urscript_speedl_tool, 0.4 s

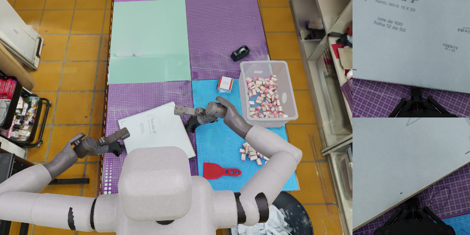R 33 1223 466, -48 88 5, 14 2 99, 0. L -275 1216 360, 40 88 27, 51 3 -86, 0. Camera 1233, -1 92 39, 100 2 0

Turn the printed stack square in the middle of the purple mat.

speedl(in_tool([-0.016, 0.076, 0.002, -0.07, -0.07, -0.05]), a=5) # right
rq_move(255) # right
speedl(in_tool([-0.024, 0.026, -0.003, 0.05, -0.05, -0.01]), a=5) # left
rq_move(255) # left
